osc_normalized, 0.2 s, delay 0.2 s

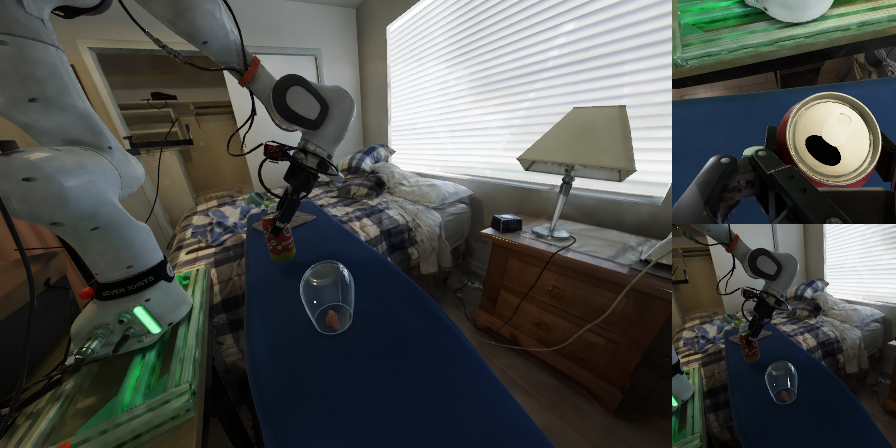R 305 -50 98, -61 10 -79, 20 98 -2, 65. Camera 240 -562 289, 38 84 -38, 89 -45 -11

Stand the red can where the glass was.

[-0.004, -0.003, -0.065, -0.006, 0.003, 0.005, 0.44]
